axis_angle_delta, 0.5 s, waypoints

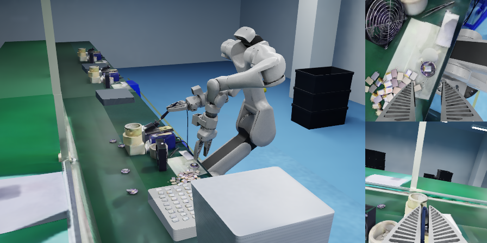R 366 -183 225, 99 -3 -16, 0 -98 17, 13. L 319 169 79, 10 -22 -97, -92 -40 -1, 59. Camera 973 1684 865, -32 -88 -34, -94 35 0

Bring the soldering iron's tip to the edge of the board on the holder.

right position: 2.5 -0.6 -2.6; rotation: -0.63 -0.28 -0.73 0.4; gripper: 0.0
left position: 0.0 0.0 0.0; rotation: 0.03 0.05 1.00 0.1; gripper: 6.0
